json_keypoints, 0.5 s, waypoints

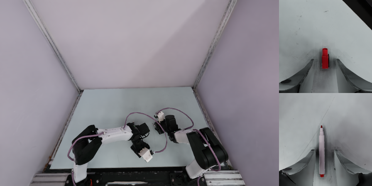R 334 -168 19, 64 50 -59, 62 -79 0, 34. L 157 -36 19, -38 -32 -87, -64 77 0, 35. Camera -86 -54 864, 68 2 -74, -1 -100 -3
{"right": {"points": [257.5, -228.5, 89.2, 317.2, -147.1, 19.0, 350.5, -189.5, 18.9]}, "left": {"points": [202.8, 2.0, 123.0, 139.2, -14.6, 18.8, 174.8, -57.2, 18.7]}}

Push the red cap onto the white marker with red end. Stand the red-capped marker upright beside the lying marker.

{"right": {"points": [256.0, -227.2, 87.7, 315.0, -145.5, 17.1, 348.6, -188.0, 16.8]}, "left": {"points": [200.5, 0.2, 118.8, 148.1, -29.4, 14.6, 161.1, -44.7, 14.3]}}
